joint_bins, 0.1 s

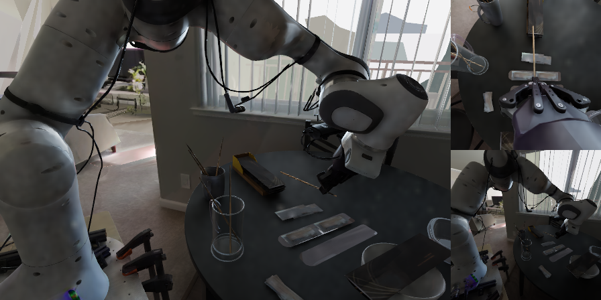R joints 7 36 -35 -98 50 111 49, 628 -142 181, 8 45 -89, 99 -14 2, 4. Camera 52 -504 562, 51 76 -39, 83 -56 1

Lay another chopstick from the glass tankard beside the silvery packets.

122 136 133 136 132 125 125 0
